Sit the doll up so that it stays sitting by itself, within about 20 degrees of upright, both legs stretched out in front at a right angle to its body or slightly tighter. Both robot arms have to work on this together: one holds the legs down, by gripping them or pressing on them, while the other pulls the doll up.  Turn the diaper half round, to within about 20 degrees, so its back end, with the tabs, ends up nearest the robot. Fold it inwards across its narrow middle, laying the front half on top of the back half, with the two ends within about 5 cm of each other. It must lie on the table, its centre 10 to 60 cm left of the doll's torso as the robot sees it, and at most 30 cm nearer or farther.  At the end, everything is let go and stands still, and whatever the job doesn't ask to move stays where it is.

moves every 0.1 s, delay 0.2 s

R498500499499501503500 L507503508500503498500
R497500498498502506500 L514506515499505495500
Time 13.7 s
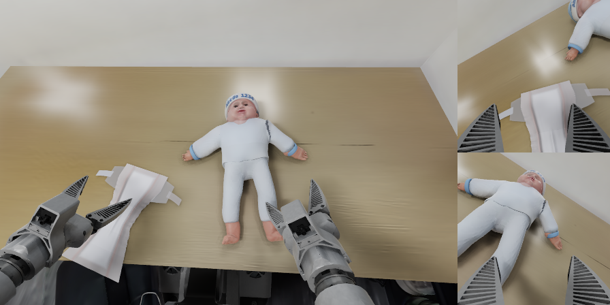C561 R541635292500565576585460534119e603591182 L417636297506565576585536462119e348570184

R495499497498504509500 L521507523499508493500
R495498497498505510500 L526507529499510492500e496510524
R494499497498505511493 L528506531499510492500e497507530
R494500497498505512493 L527502533499510493500
R493503496497506513492 L528503530498510494500
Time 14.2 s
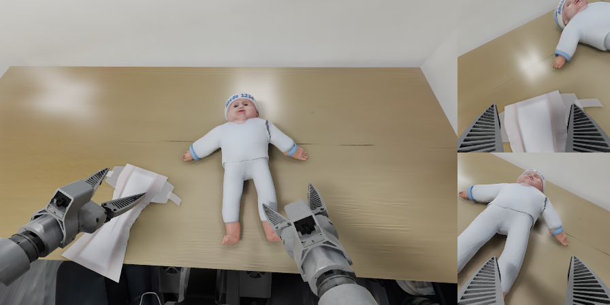C561 R539635291496567574591472530117e602592179 L427641305522566572583526451119e347572191

R493505495497506513500 L528504529498510494500
R492507495497506514494 L528504527498510494500
R492509495497506514500 L527504526497510495500
R494510496497505513495 L526503525496510496500
R494510496497505512500 L525498528497509497500
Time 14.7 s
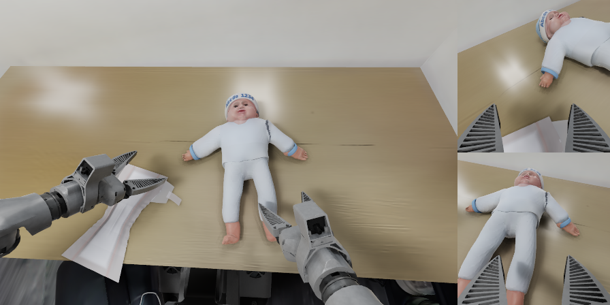C561 R535638288488569571597495522105e599597171 L441644319541566562575514436119e348571206

R496510497498506511500e488518484 L528486536499511496500e501517551
R496510498498505510500e487520484 L533481544499513496500e501539565
R496508499499504509495 L539478549497516496493e505551579
R497507500499504508495 L550475551496519495493e512550593
R499503500499502505500 L565472550494523496493e521539608
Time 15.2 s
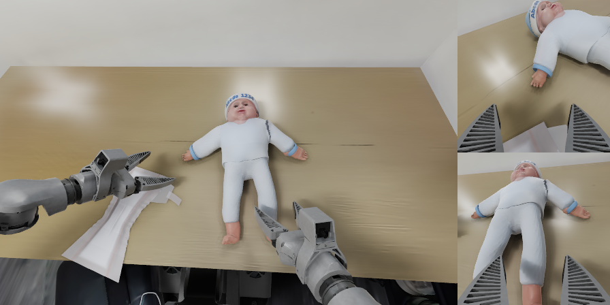C561 R532645286480569569598515514100e594604162 L444652322547569555571507430117e349577217

L573470549493526498500e529523618
L577468547491528501494e538503626
L576466544490528504500e547482627
L572465540489527509493e557459626
L564464538488525513495e567439618
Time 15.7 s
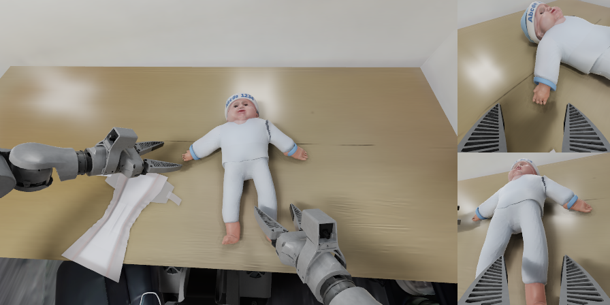C561 R531646285477569569597521511095e591606159 L453652333558570542562496422105e353589236

Re498505501 L549465532490520514495e564431595
Re498505501 L535465527493514513500e557431570
L519468521498507509500e537450538
L508471515503502502500
R499502499 L501492503
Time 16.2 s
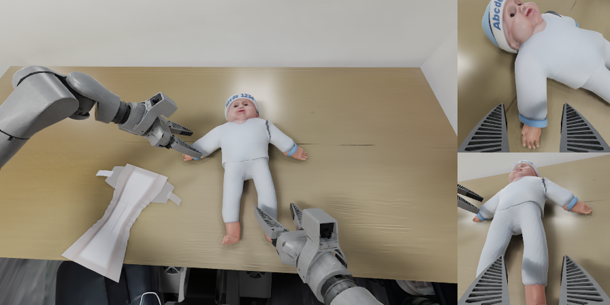C561 R531645286477568569597521511095e591607160 L473647342555582514541488410096e373576269

hold
hold
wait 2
R498509505 L511519502500500500505
R496518510 L522538505500500500505
R496520516501501499495 L523541502
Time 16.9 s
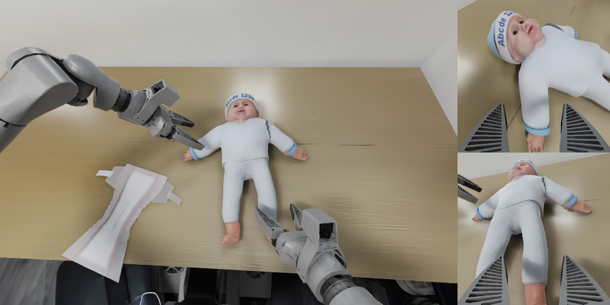C561 R531647286477569569597521511095e591607160 L475643345555582515540490409097e376572272

R495521518501501499495 L519534499
R496515516501501500495 L513523500e507503505
R498509514 L510517501e506497504
R500505511501500499495 L506504505
R501503509501500499495 L505503503
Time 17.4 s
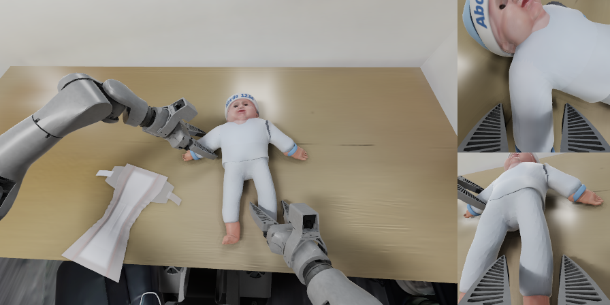C561 R528657291477569569597522510089e593610165 L483660345554583514540489409100e381578276

R501502506501500499495 L504504500500501500496
R501501505501500500495e503494501 L504504500
R502500503501501500495e503493500 L503501500
R502500501500500500495 Le500494500
R501499501500500499495 Le499494500
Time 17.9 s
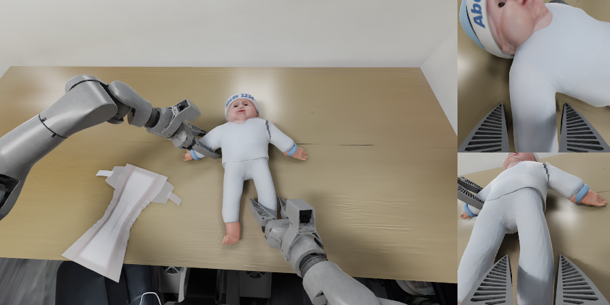C561 R528659294477568569597521510079e594609168 L484661346554583514540490409096e382578276

R500500500500500500495 L500500500
R500500500500500500495 L500500500500500500500
R500500500500500500495
R500500500500500500495
R500500500500500500495
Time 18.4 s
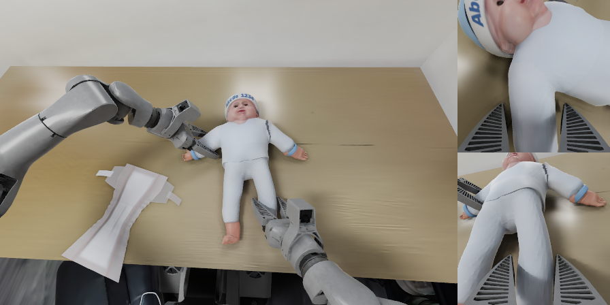C561 R528658294478568569597521510069e595608168 L484662346554583514539490409096e383576277

R500500501500500500495
R500499501500500500495
R501499500500500500495
R501500500500500500495
R500500500500500500495
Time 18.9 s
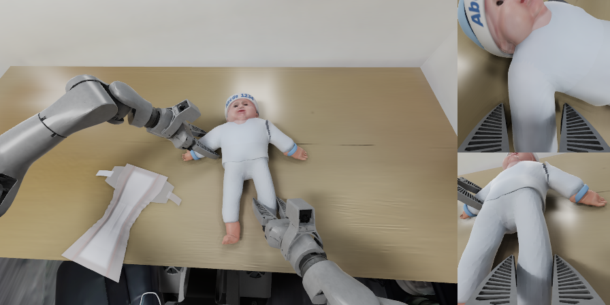C561 R528658294478568569597521510063e595608169 L484662346554583514539490409096e383576277

R499500500500500500495
R500501500500500500509
R500501500
hold
hold
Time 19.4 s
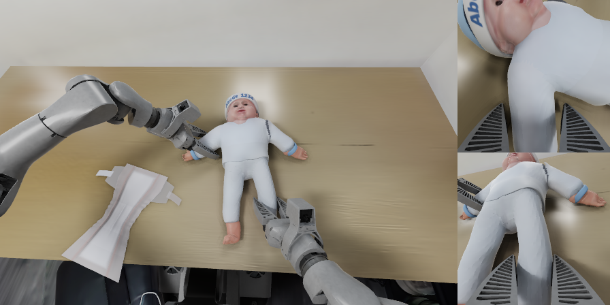C561 R528658295478568569597521510061e595608169 L484662346554583514539490409096e383576277

hold
L501499501500500500489
L501498502501499499489
L501499502501499499460
L500500502501500500460
L500500501500500500460
L500500501500500500460
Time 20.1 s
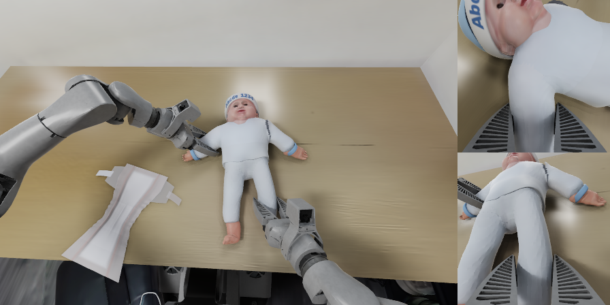C561 R528659295478568569597521510062e595608168 L485661346555583515540490409070e382577276

L500500501500500500460
L500500501501500500460
hold
L500495502505500500490
L500490503509500501490
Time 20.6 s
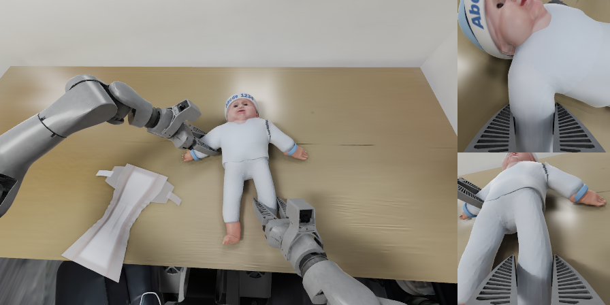C561 R528659295478568569597521510062e595608168 L485661346555583515540490409067e382577276

L499484504515500501490e481499486
L499481503519500501490e477500482
L498479502520500501490
L498480500520500502490
L499482499520500502490
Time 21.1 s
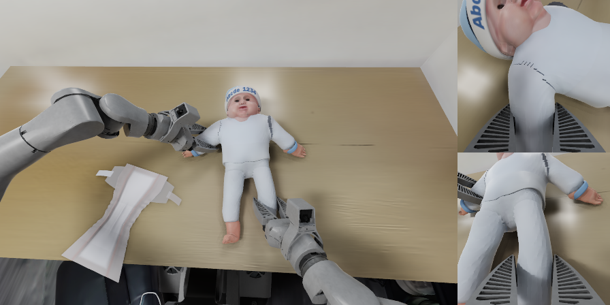C561 R528658295478568570597521510062e595608168 L485654348554577533540511409067e375577271

L499482497520500502490
L499482495520500502490
L499483494520500502490
L499484492519500501490
L499484491519500501490
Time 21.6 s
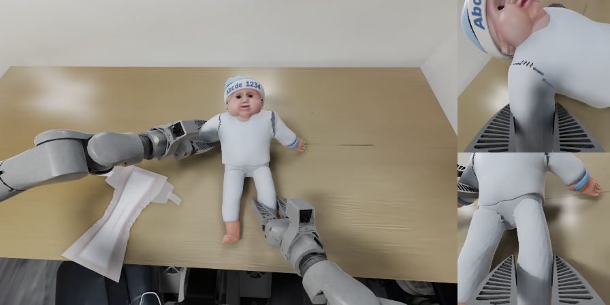C561 R528658295477568570597522510063e595608168 L485643347553562559539544419067e366581263

L500485490520501502490
L501486489520501502490
L500489488519500502490
L500490487519500501490
L501492485519500501490e498526490
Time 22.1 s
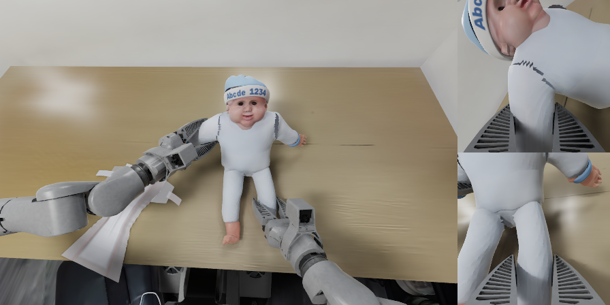C561 R528658295477568569597522510063e595608168 L485634344552538577537571440067e362587257

L501493484519500502490e500528490
L501495483519500502490
L501496484519501501490
L501497483519501501490
L501496483519501501490
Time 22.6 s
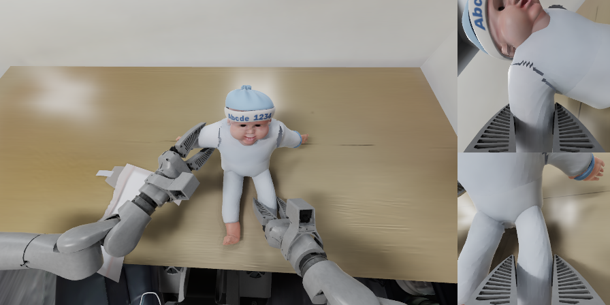C561 R528659295478568569597521510063e595608168 L486629337552509585535588469067e362598254

L502496483519501500490
L502497483519501500490
L501499486515500501490
L501501489511500501490e505518492
L500503494505500500490e501512492
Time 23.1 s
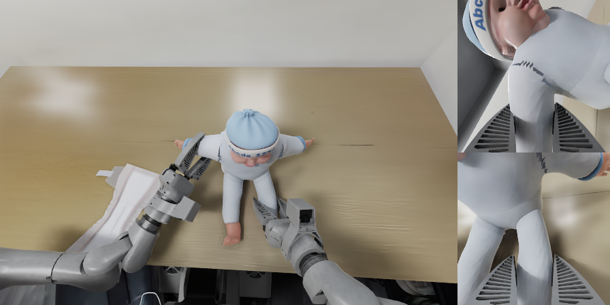C561 R528659295478568569597521510063e595608168 L486626328554480582534594500067e365609251

L499506497
L500506500
L500505500
L500504500
L500504500
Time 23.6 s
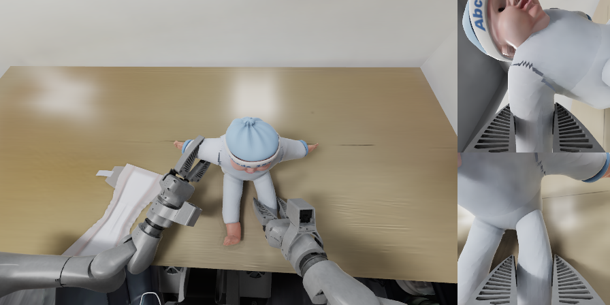C561 R528659295478569569597521510063e595608168 L486625326553474580534594508066e366613250

L501504500
L501504500
L500504500
L500504500
L500504499
L501504499
L501504499
R499499500500500500517 L500504500499500500540
R499499500500500500517 L500504500499500500540
R500501499500500500510 L501503499499500500535
L501500499500500500509
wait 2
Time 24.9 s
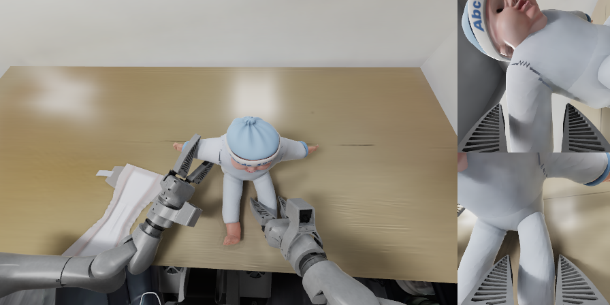C561 R528658295478568570597522510078e595608168 L486627326553475581534594507104e366613250

hold
hold
R503492492 L494502491
R506483485 L488505482
R508475479 L481507472
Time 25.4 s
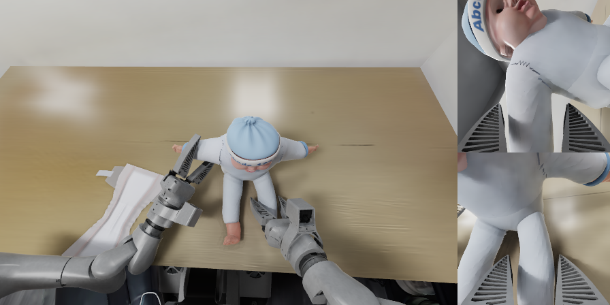C561 R528658294478568570597521510078e594608167 L486627326553475581534594507105e366613249

R508471475 L477507464
R509470473 L488504481500505502500e482486476
R509471472 L501500500501509505500e485479486
R508475476 L508501508502512508506
R507479479e492501488 L510497512503515509506
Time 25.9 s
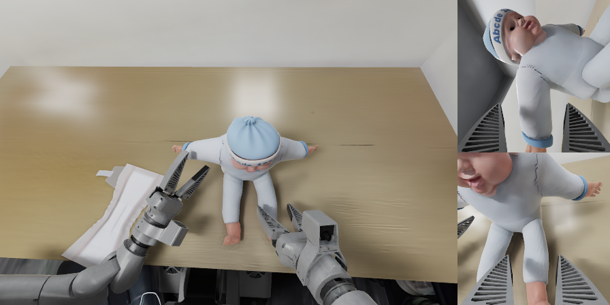C561 R532643284478568570597521511078e590605157 L480628315557475578533594507105e359609241

R504489488e496506497 L509494514503516510505
R503495499 L506494513503516510500
R501498502 L502496510502516511500
L499497509502516512500
L494497506501516514505
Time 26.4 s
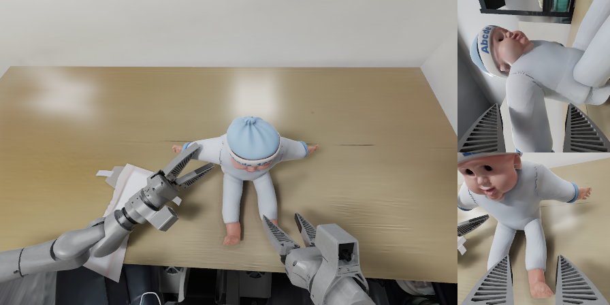C561 R534637277478568569597521510078e587605152 L485629319579484559518598503111e354593240

L491497503500516516505
L485496499500516519505
L480495496500516521500
L472497490499515524505
Re501503504 L467498486499515527500
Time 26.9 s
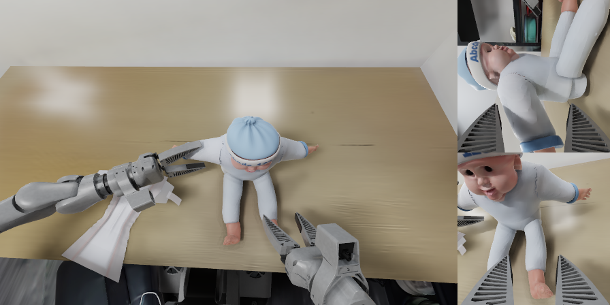C561 R534637277478568570597521510078e587605152 L481630319594510533490599501116e352580238

Re501503504 L461501482500514530500
L459503479501513531500
L456505475501512531500e501489500
L454506474502511532500e502492503
L450519466499511533500
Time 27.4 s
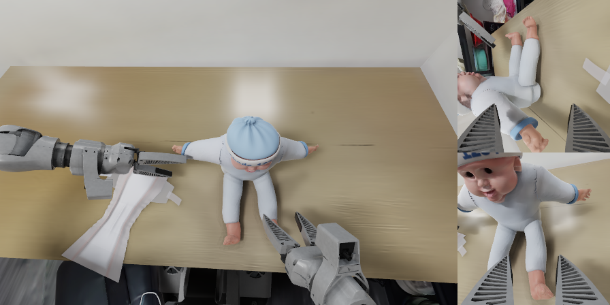C561 R534636277478568570597521510078e587606153 L462634311581557512442581508119e351568237

L447515467500512533500
L446509470502511532500
L447506471502510531500
L447506472501509529500
L440497477504510532500e515429494
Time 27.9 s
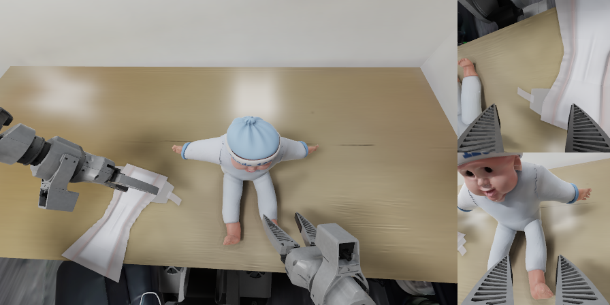C561 R534636277478568570597521510078e587606153 L436644295539592499410538521119e353562239

L441493482505509530500e517428491
L442491484506508528500e518433488
L454488493506505521500e514450487
L471485502506503512500e508468488
L492486510505501504500
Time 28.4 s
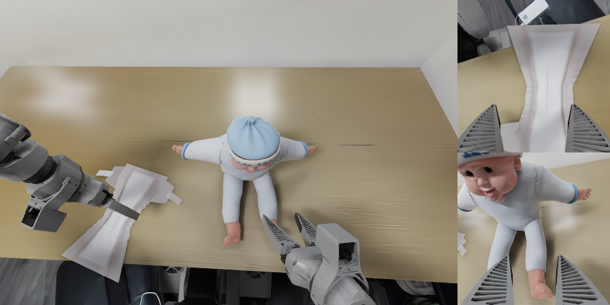C561 R534636277478568570597521510078e587606153 L419649283507600495405508531119e357547240

L500495504
L500498501
hold
hold
hold
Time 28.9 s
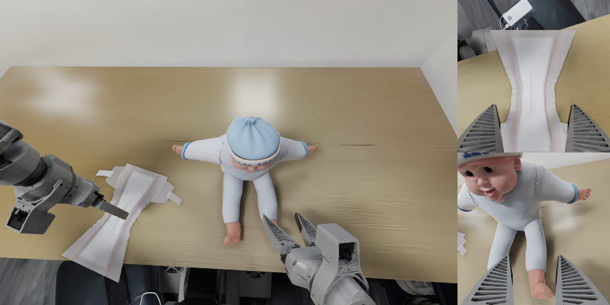C561 R534636277478568570597521510078e587606153 L414645285500600499406500533119e359540238

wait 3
L500516498500500500495
L500532497500500500495
L501537494500500499494
L502533493500500499494
L502524495499500500494e502501505
L502518497499500500494e505493506
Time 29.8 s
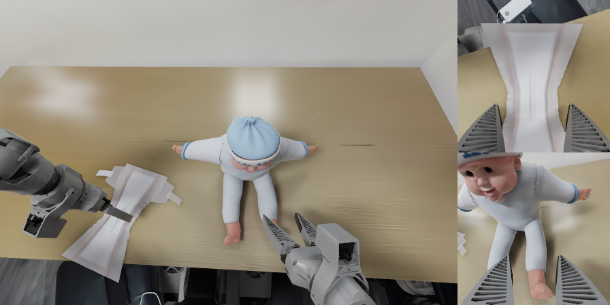C561 R534636277478568570597521510078e587606153 L413656284500600500406500533111e357544239

L499509503501500500494
L500506503501500500494
L500504502501500500494e505490502
L500504501500500500494e507486503
L500498506502500501494
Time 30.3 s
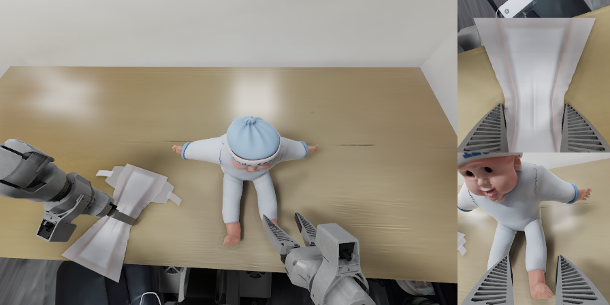C561 R534636277478568570597521510078e587606153 L414663283501600499406501533098e358544240

L499499504501500501494
L499500501501500500494
L499500501500500500494
L499500501500500500494
L500500500500500500494
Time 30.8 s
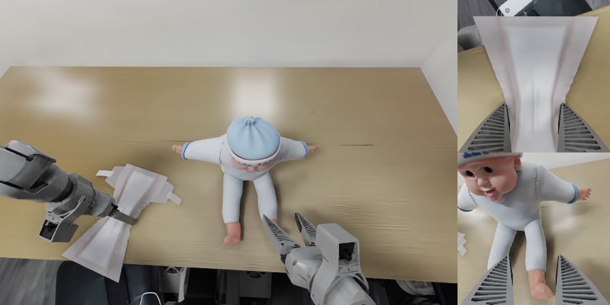C561 R534636277478568570597521510078e587606153 L414664283501600500406501533085e359541241

L501500499500500500494
L500500500500500500494
L500500500500500500494
L500500500500500500494
L500500500500500500494
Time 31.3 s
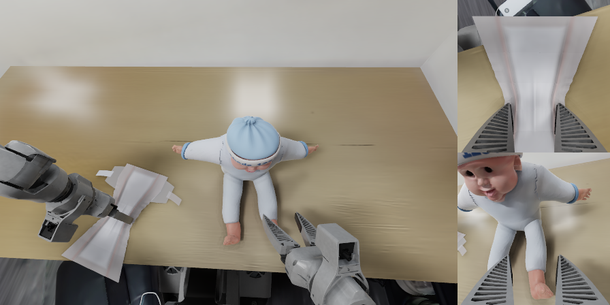C561 R534636277478568570597521510078e587606153 L414664283500600500406501533073e359541241

L500500500500500500494
L500500500500500500494
L500500500500500500494
L500500500500500500494
L500500500500500500494
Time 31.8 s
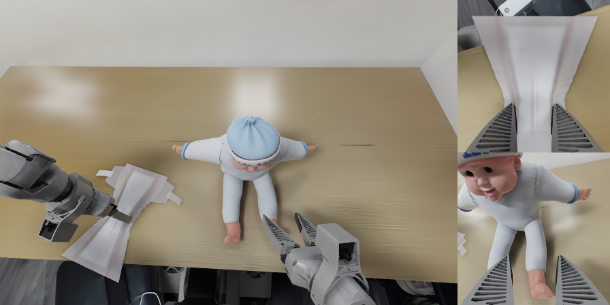C561 R534636277478568570597521510078e587606153 L414664283500600500406501533060e359541241

L500500500500500500494
L500500500500500500494
L501500500500500500494
L501500500500500500494
L501500500500500500494
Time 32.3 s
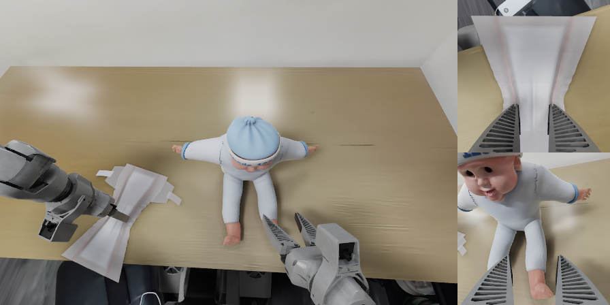C561 R534636277478568570597521510078e587606153 L413664284500600500406500533048e359541241

L501500500500500500494
L501500500500500500495
L501500500500500500495
L500493500500496500507
L500485500500491500500
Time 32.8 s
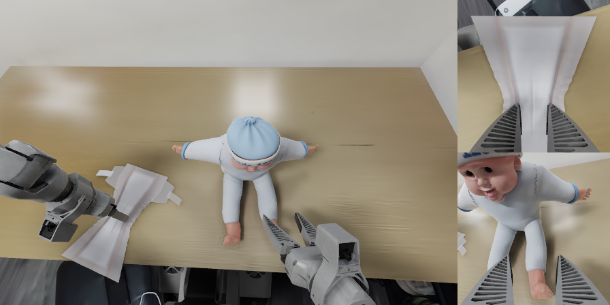C561 R533636277478568570597521510078e587606153 L414664284500600500406500533044e359541241

L496482508501473501500
L495482515501457501500e502483483
L492487525502451501500e505481489
L488491534503451502500
L487496535502450502500
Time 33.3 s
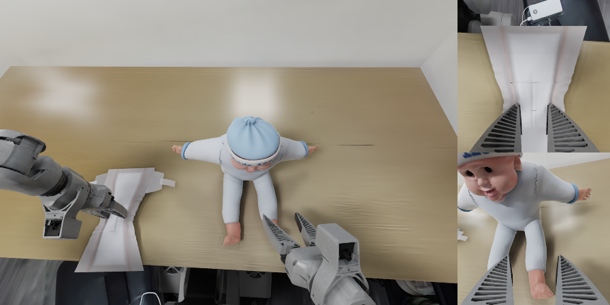C561 R533636277478568570597521510078e587606153 L414658285501600497401501489044e360537237

L487499536500450502500
L488501536500450502500
L489503536500450501500
L491503534499451501500
L492504532499451502500e525494533
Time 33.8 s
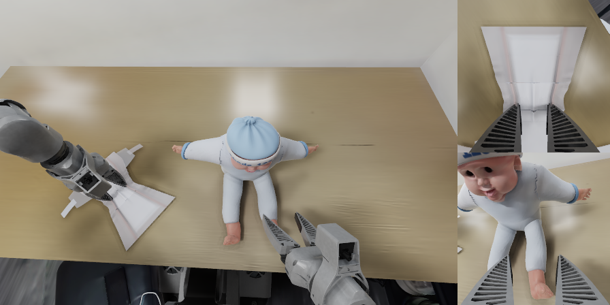C561 R533636277478568570597521510078e587606153 L412656303502600501446501416044e365532241

L492506526498450502500e522500532
L492505522498450502500
L492506513498455502500
L492507505498461502500
L493506499498470502500
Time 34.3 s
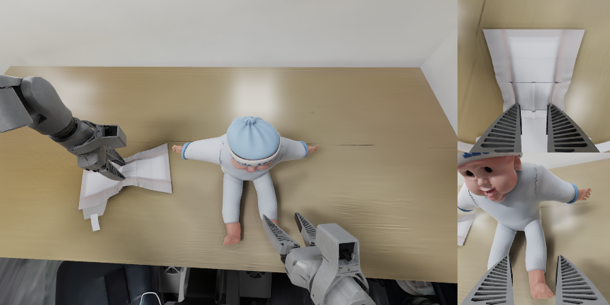C561 R533637277478568570597521510078e587606153 L411655319502600502530501405044e374532254

L493507496498477501500
L495506496498479501500e512493507
L496500502500479501500e515489505
L498496509502478501500
L498499509502477500500
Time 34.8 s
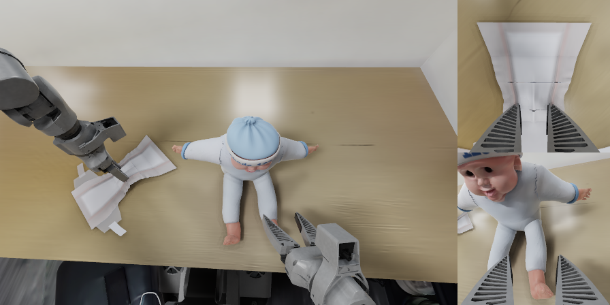C561 R533637277478568570597521510078e587606153 L410658317500600498572499431044e377535260

L498500509502473501500
L499500510503469501500e521480500
L499498512503474501500
L499495513503483502500
L499502508502492501500
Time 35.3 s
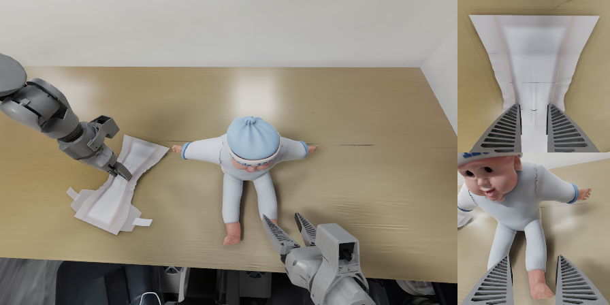C561 R533637277478568570597521510078e587606153 L410660317501600497596499471044e384530262

L498507506502498501500
L499509503
L499508501
L499505501
L499502502
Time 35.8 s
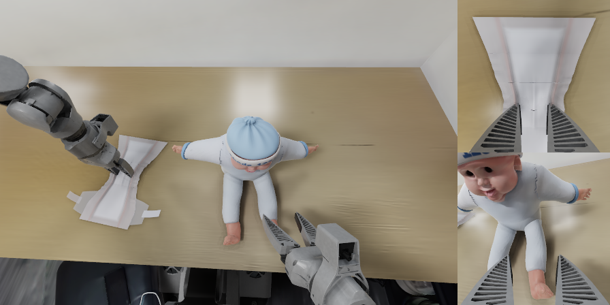C561 R533637277478568570597521510078e587606153 L410662319499600499598500481044e387528262

L499501502
L499500502
L499500502
L499500502
L499500502
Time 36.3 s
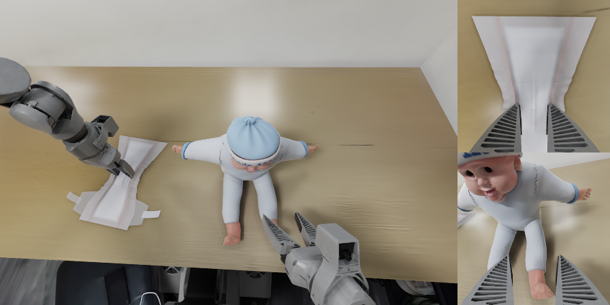C561 R533637277478568570597521510078e587606153 L410663319499600499598500481044e387529262

hold
hold
L500500501500499500522
L500500501500499500522
L501500500500500499514
